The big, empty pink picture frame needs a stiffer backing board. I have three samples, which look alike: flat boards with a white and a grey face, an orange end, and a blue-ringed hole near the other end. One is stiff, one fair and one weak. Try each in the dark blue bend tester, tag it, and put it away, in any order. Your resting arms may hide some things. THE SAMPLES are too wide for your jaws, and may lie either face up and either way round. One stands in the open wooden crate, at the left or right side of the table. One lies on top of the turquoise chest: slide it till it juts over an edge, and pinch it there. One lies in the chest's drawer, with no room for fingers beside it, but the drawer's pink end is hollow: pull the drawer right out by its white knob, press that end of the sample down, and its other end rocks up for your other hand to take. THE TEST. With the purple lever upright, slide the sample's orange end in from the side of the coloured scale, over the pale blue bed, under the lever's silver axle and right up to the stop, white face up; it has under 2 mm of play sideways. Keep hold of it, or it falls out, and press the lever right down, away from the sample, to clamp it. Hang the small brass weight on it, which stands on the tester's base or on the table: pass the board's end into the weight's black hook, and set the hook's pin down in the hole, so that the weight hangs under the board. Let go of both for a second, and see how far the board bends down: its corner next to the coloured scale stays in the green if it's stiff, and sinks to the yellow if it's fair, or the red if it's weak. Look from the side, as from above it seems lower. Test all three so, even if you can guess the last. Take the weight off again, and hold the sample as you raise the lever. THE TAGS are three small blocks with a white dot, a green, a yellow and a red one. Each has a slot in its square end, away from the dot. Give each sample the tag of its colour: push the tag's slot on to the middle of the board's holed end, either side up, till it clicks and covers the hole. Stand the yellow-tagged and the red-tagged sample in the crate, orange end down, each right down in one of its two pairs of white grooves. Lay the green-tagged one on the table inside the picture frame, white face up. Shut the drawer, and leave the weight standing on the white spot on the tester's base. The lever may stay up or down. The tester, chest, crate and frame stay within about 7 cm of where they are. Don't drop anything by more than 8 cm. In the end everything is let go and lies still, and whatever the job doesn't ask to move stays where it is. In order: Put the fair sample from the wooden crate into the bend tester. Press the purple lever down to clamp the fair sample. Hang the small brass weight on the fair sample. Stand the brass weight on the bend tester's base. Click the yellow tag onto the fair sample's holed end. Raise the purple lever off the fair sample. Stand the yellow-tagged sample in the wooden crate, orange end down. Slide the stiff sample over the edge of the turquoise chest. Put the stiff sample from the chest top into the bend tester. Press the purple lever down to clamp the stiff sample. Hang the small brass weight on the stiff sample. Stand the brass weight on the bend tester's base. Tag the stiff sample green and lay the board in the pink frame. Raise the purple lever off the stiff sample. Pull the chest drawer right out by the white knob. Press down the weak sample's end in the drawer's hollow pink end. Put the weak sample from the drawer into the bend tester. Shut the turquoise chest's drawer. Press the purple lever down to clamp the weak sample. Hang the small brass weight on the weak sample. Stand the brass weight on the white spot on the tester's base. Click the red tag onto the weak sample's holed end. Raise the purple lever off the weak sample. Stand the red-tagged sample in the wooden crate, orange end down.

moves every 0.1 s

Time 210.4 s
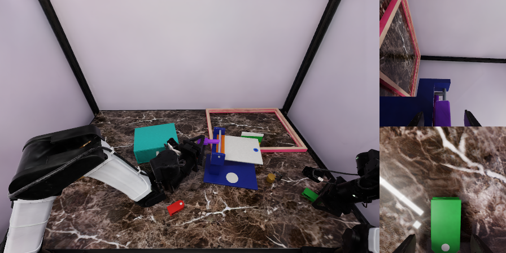C540 R613642317481595525577499563057 L514605355557498582493400502042

R501502503
R501500502
hold
hold
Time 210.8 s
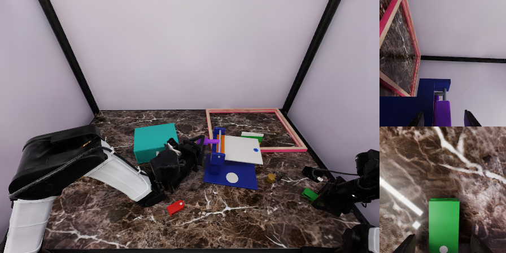C540 R613643317481595526577498563057 L514605355557498582493400502042

hold
R500500501500500501460 L500500500500500500466
R500500501500501501460 L500500500500500500466
R500500501501501501460 L500500500500500500478
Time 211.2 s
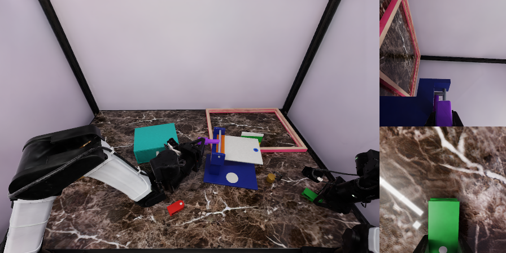C540 R613643317481595525577499563027 L514605355557498582493400502014

R500499501501500500474 L500500500500500500494
R500499501501500500474 L500500500500500500494
R499499501501500500474 L500500500500500500494
R497485504501498500490
R495470507502496500490
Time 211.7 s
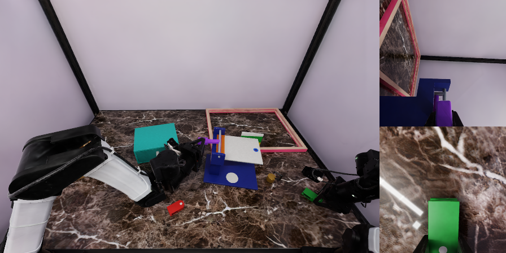C540 R612642317481595525577499564027 L514605355557498582492400502014

R493456510502495499490
R496460511503496499490
R485466513500491500490
R475475511497487502490
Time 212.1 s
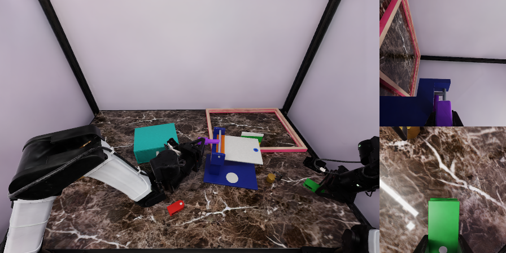C540 R610632321480594527572495569027 L514605355557498582492400502014

R473478513496485502490
R475474518498485501490
R474473519498484501490
R476474518499485500490
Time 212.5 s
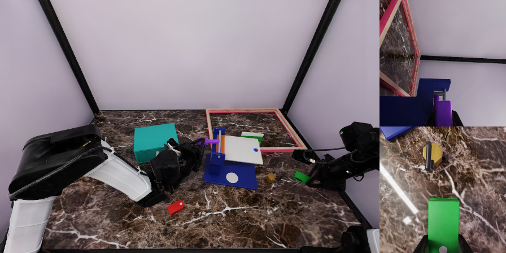C540 R602626327475594522558497581027 L514605355557498582492400502014

R474473519499484500490
R473472518499483501490
R475474516499484501490
R473472518500483501490
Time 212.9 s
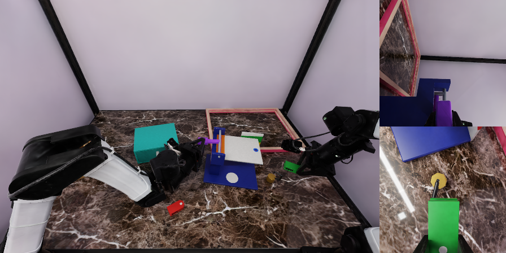C540 R594620333472594517545498589027 L514605355557498582492400502014

R471472517500481501490
R473474516500482501490
R473475515500482501490
R477478511500484501490
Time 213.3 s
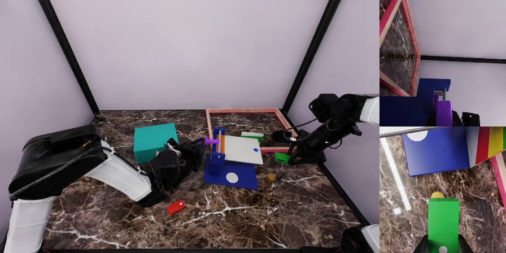C540 R586614340469594512531498595027 L514605355557498582492400502014

R478479510499485501490
R482481508500487501490
R484487505500490500490
R485491502500493500490
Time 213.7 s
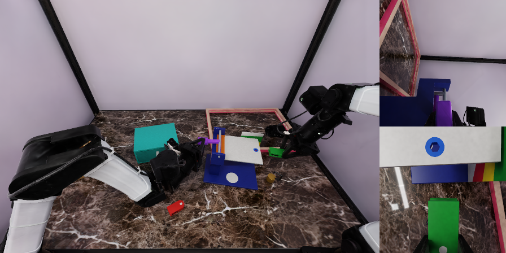C540 R581610343468594509521498598027 L514605355557498582492400502014

R485494501500495500490
R490494502501497500490
R492494503
R492494504501499499490
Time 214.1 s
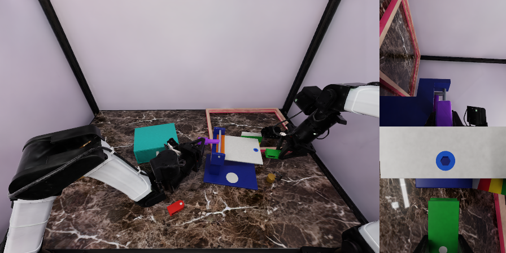C540 R578611342467594507517499598027 L514605355557498582492400502014

R490494505
R488495505
R492495506
R496494507
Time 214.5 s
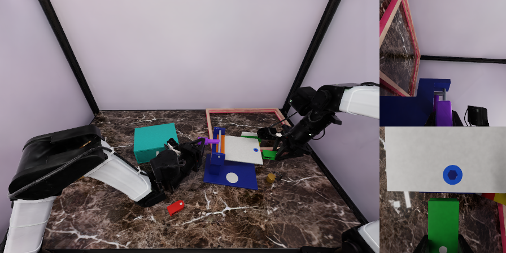C540 R575611341467594505516501599027 L514605355557498582492400502014

R499493508
R500493508
R500494507
R500494506
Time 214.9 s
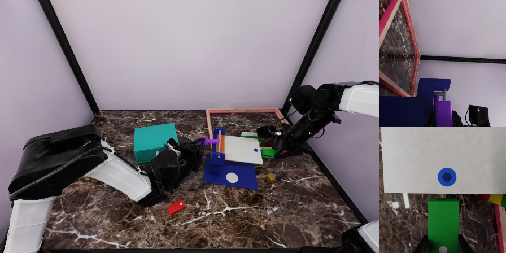C540 R575610342467594506517499599027 L514605355557498582492400502014

R500497503
R500498502
hold
hold
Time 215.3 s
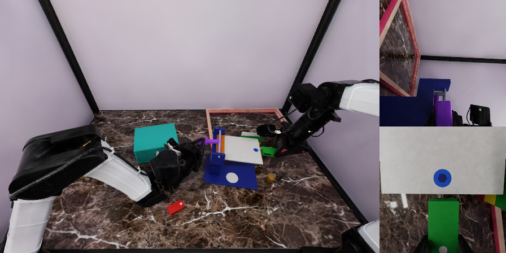C540 R575609343468594508517498599027 L514605355557498582492400502014

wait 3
R498501498
R496501498
R496501498
R498501499
